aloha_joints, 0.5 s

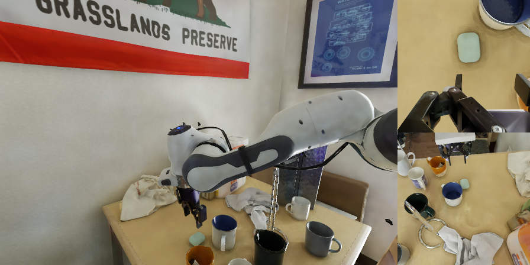R joints 6 57 24 -62 -37 111 -56, 739 221 133, 8 -21 -97, -100 -2 -7, 67. Camera 257 577 573, 77 -60 -21, -61 -79 2
[0.106, 0.993, 0.425, -1.079, -0.640, 1.940, -0.985, 0.77]

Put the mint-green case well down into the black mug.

[0.201, 1.216, 0.352, -0.805, -0.708, 1.881, -1.105, 0.77]
